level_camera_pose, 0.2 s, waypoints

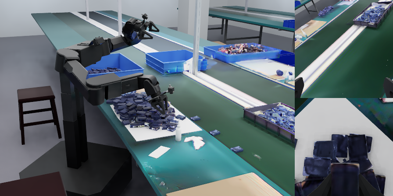R 88 651 1585, 45 87 -20, -42 1 -91, 31. L 45 344 2146, 88 34 -32, -42 30 -86, 99. Camera 733, 0 34 94, 100 0 0
R522663646545587480458501409031 L511586786588534468458530414099

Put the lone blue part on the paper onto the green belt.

R534662658548586485471500404011
